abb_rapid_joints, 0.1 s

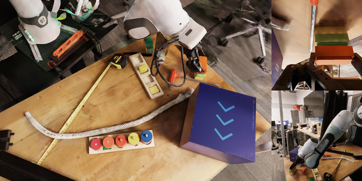R joints -3 35 22 -116 -12 185 -8, 696 259 69, 52 33 -79, -51 86 2, 63. Camera 765 -190 602, -30 34 -89, 75 66 0
MoveAbsJ [-3.3,34.9,21.8,-115.7,-12.4,185.5,-7.7], vmax, fine, tool0;
g_MoveTo 63.2;

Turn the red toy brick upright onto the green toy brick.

MoveAbsJ [-3.2,35.5,21.7,-115.4,-12.9,187.6,-8.6], vmax, fine, tool0;
g_MoveTo 22.9;
